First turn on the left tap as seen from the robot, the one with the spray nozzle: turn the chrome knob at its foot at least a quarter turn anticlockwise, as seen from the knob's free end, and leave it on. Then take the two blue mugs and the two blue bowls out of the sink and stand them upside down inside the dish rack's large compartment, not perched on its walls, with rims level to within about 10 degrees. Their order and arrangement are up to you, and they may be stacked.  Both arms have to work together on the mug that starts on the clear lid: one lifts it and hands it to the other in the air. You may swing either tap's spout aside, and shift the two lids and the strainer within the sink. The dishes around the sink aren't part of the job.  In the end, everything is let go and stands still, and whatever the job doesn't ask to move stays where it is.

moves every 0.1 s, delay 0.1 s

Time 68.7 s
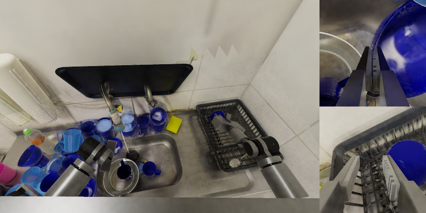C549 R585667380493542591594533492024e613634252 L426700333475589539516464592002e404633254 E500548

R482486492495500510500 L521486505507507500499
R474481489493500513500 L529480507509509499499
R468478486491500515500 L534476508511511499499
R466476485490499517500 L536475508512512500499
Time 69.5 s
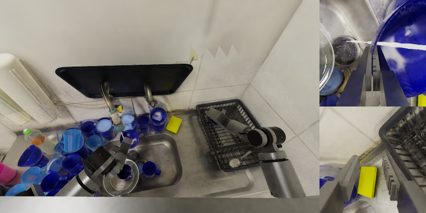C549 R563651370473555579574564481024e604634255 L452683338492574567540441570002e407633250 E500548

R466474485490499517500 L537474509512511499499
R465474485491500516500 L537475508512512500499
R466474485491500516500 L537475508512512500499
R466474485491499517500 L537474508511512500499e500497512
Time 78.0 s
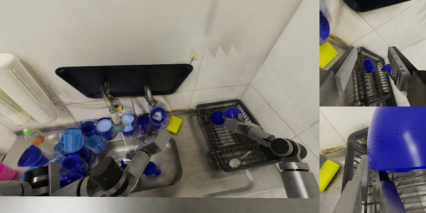C549 R589657368476551583595531508004e614634244 L504627338546519587556418488033e409628262 E500548

L448576515473479503500e503503491
L426604503463472505500e503504487
L414618478456468506500e503505485
L411616449453466506500e503504484
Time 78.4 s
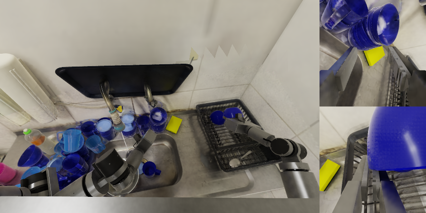C549 R589657368476551583595531508004e614634244 L480662340515559580555428542033e410630258 E500548

L420599425454467506500e503504485
L437575415459472505500e502503486
L457548425467479504500e502502489
L476525451480487503500e502501494
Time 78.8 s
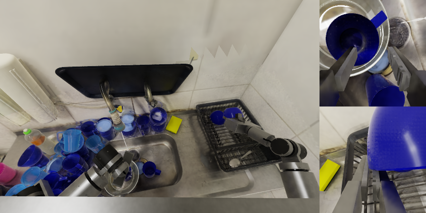C549 R589657368476551583595531508004e614634244 L449700311482594528528478593033e411631253 E500548

L493507481493495501500e500500498
L499501496
hold
hold
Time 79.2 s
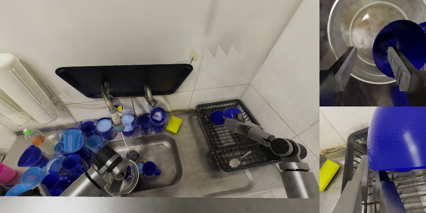C549 R589657368476551583595531508004e614634244 L444704302478596514521490597033e411632251 E500548

hold
R499505500 L500505501
R499510500 L500511502
R500512499 L500513502
R500512500 L500513502
R499512500 L501513503
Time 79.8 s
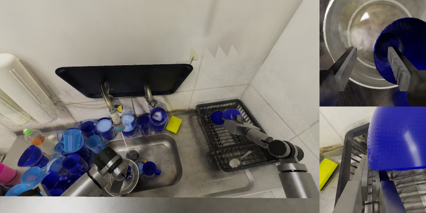C549 R590661368476551583595531508004e614634243 L444709302478597514521491597033e411631252 E500548

R499512500 L501513503
R499512500 L500512502e496499507
R500511500501500501498 L500512502500500499500e496499507
R500512499 L500507503500500499468
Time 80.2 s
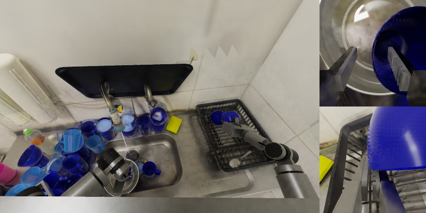C549 R589666368476550583595531508004e614634242 L445714303478597514521491597033e411631253 E500548

R499512499 L500501501500500500468
R499512500 L500499500500500500488
R500512500
R500511500
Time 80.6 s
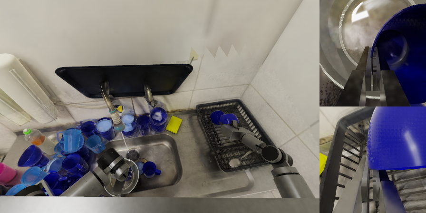C549 R589672368476550583594532509004e614634242 L445716304479597514521490597002e411631254 E500548

R499511500
R499512500 L500498500
R500512500 L500495500e494499505
R500511500 L500494500e494499506
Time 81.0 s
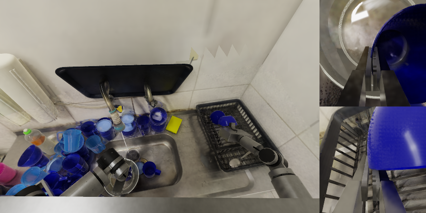C549 R589677368476550583594532509004e615634242 L445715304479597514521490597002e411631254 E500548

R499511501 L499494501
R500509500 L500494500
R500506500 L500493500
R500503500500499500514 L500493500
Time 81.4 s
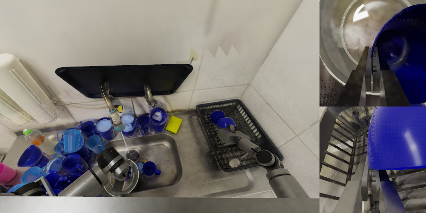C549 R588681368476550583594532509004e615634243 L445713304479597514521490597002e409631255 E500548

R500500500500499500511 L500494500
L500494500
L500494500
R501497496 L500494500
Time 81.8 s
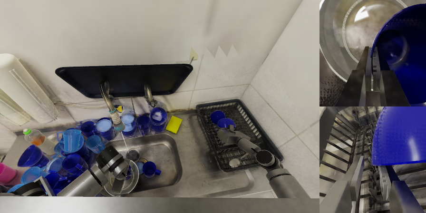C549 R589682368475550583594532509015e616634243 L445711304479597514521490597002e409631255 E500548

R503494491 L500494500
R504494489 L500494500
R504494489 L500493500e495499505
R504494489 L500493500e495499506
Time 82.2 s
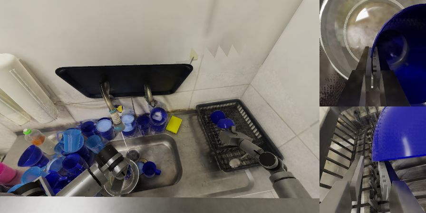C549 R589680364475550583594532510015e617634239 L445708304479597514521491597002e409631256 E500548

R504494488 L500494500
R504494488 L500494500
R504494489 L500494500
R504494489 L500494500
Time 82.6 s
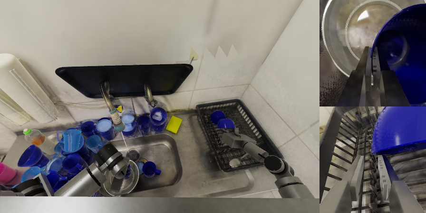C549 R591677360475550583594532510015e618634234 L445706304479597514521490597002e407631257 E500548

R504493489 L500493500
R502496493 L500496500
R501499498 L500496500
L500494500
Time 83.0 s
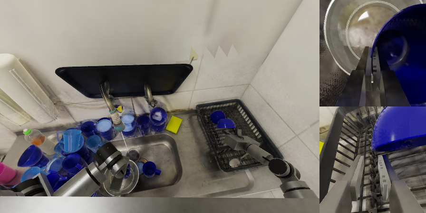C549 R592675356475550583594532510015e619634231 L445704304479597514521490597002e407631257 E500548

R502485495 L500482500
R503471491 L500470500
R503476492 L500474500
R502483495 L500482500
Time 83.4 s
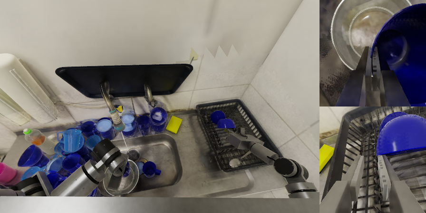C549 R592667354475550583594532510015e620633229 L445696304479597514521490597002e407630259 E500548

R501491497 L500491500e497498506
R501498499 L500497500e497499505
hold
hold
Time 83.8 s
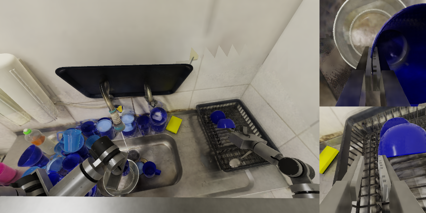C549 R592664353475550583594532510015e620633228 L445692304479597514521490597002e406630260 E500548

hold
R500499500500500500540 L505498502503499492499
R500499500500500500540 L511498504506498484499
R499499500500500500540 L512497503506498482499
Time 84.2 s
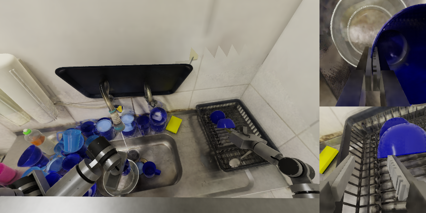C549 R593664353475550583594531510045e620633228 L446692305487598517519486597002e403631258 E500548

R499499500500500500523 L512496503506498483499
R500500500500500500509 L511495503506498483499
L511494503506499482499
L510494503505499485499
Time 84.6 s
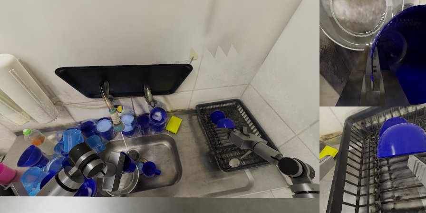C549 R593664353475550583594531510078e620633228 L452690306512596525510473596002e393634251 E500548

L510494503504499489499
R499499500 L511493503503499492499
R499499500499500501500 L512492503503499494499
L512492503502499494499e494499503
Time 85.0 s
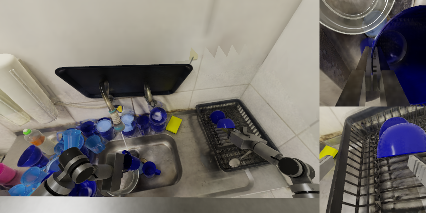C549 R593664353475550583594532510078e620633228 L456687307527591531504467594002e387634247 E500548

L511492503502500494499e493498504
L511492505503500495499
L511492504502499495499
L511492503501500495499
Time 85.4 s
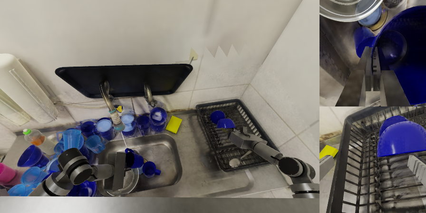C549 R593664353475551582594532509078e620633228 L461684309534588534501464593002e385634247 E500548

L512492504502500495499
L512492504502499495499
L511492504502499495499e497499504
R500499500 L511492504502500495499e495498506
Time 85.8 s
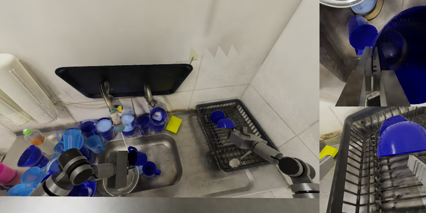C549 R593664353475551582594532509078e620633228 L466681310540584536497462592002e386634247 E500548

L511492504502500495499
R489492497494502505500 L519487506503499492499
R479485494487503510500 L525483508504499489499
R476483494486502510500 L527481509504499488499
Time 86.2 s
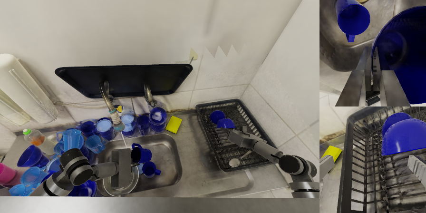C549 R589662352473555579592538505078e617634230 L473676313548578540492458591002e386634247 E500548

R476482495487502510500 L527482509504499489499
R475482495486502511500 L528481509504499489499
R475482494486502511500 L528481508504499488499
R475481494487502510500 L527481508504499488499
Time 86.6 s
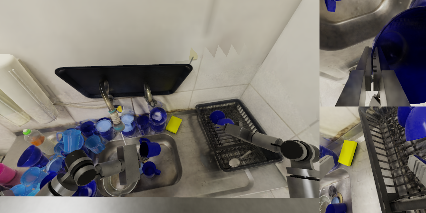C549 R579655349465565568584553492078e610635242 L485668317560566545483456588002e389634246 E500548

R476481495486502510500 L527481508504499488499
R476481495486502511500 L527481509505499488499
R475481495487502511500 L527481509505499488499
R475481494486503511500 L527480509504499488499
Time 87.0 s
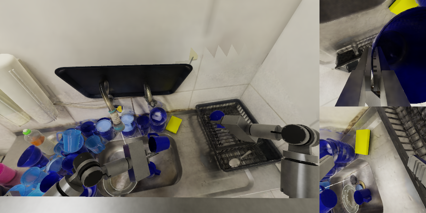C549 R568647347456571555574563477078e604633255 L496661320570551550473454585002e393635246 E500548

R475481494486503511500 L527480509504499489499
R475481494487502511500 L528480509504499489499
R475481494486502511500 L528480508504499488499
R475481494486502511500 L527480509505499488499
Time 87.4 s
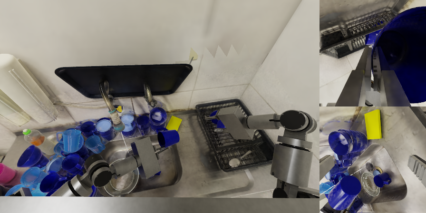C549 R558640344446573542561568460078e597629266 L508653324577536553464455582002e398634248 E500548

R475481494487502511500 L527480509505499488499
R475481494486502511500 L527480509504499488499
R475481494486502511500e493489516 L527479509504499488499
R476482494487502510500e497491513 L525480509504499489499
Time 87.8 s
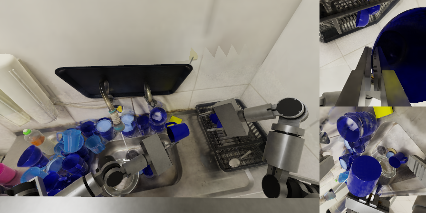C549 R547632342435570529547567443078e591624274 L520645327581519556455457579003e402632255 E500548

R478483494488502510500 L524481509504499490498
R488490497494501506500 L514489505503499494498
R497497499 L504495501
hold
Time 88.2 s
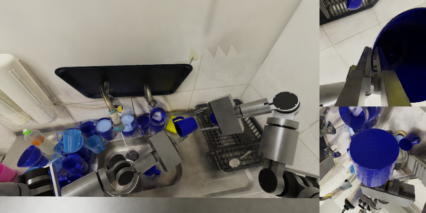C549 R540628340428566522539564434078e589622278 L528639330581507558449460576003e407629262 E500548

hold
hold
L505495499
L510490499
L512489499
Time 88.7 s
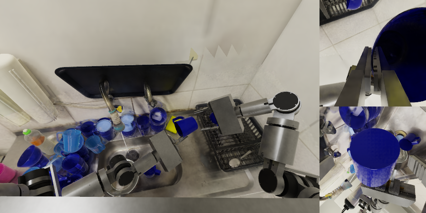C549 R540628340428566522539564434078e589622278 L528639330581507558449460576003e408629261 E500548

L511489499
L512489498
L512489498
L509491499
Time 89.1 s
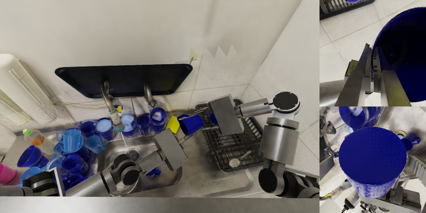C549 R540628340428566522539564434078e589622278 L533634329581507558449460576003e414628259 E500548

L507493500500499499498
L504496500
hold
hold
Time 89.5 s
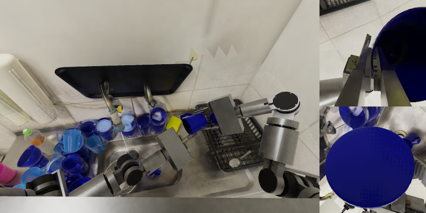C549 R540628340428566522539564434078e589622278 L536631329581506558448460576003e417628258 E500548

hold
R500499500500500500474
R500499500500500500474
R500500500500500500485
